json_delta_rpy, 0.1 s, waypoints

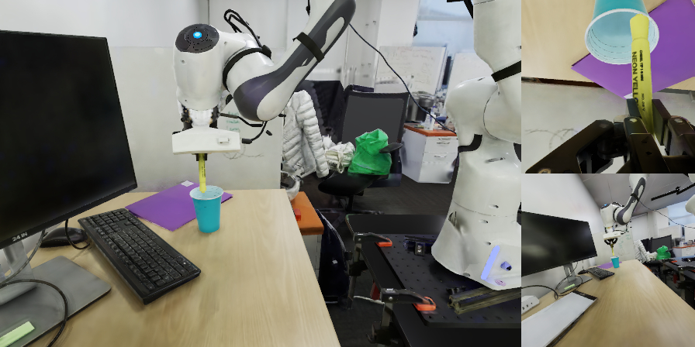R 617 -180 241, 15 -61 -78, 98 22 2, 17. Camera 456 562 469, 1 -94 -35, -100 -1 0

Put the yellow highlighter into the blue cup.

{"arm": {"position": {"x": -1.0, "y": -14.2, "z": 7.9}, "rotation": {"roll": -2.8, "pitch": 0.3, "yaw": -1.9}, "grip": 0.00}}
